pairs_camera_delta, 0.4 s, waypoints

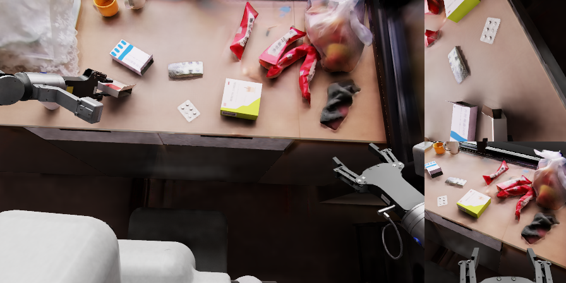R 275 30 548, -28 -56 78, 94 -33 11, 70. L -286 -146 776, 47 -16 87, -34 88 34, 29. Camera 758, 1 -31 -95

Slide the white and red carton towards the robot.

L: position x=-9 y=+23 z=+15 rotation rx=-0.1 ry=+0.0 rz=+0.0 grip=+24
